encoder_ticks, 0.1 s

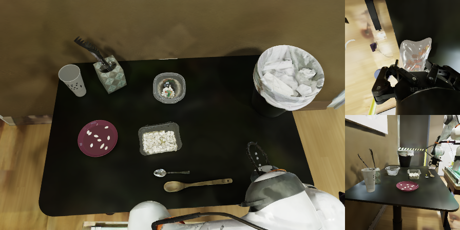R joints -83 43 13 -128 0 177 25, 217 -493 3, 18 -5 -98, 97 -16 18, 88. Camera 33 -48 1137, 45 0 -89, 1 -100 0
1105,2539,2194,590,2052,4059,2328,88

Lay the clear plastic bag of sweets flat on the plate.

1114,2536,2190,600,2068,4035,2340,88
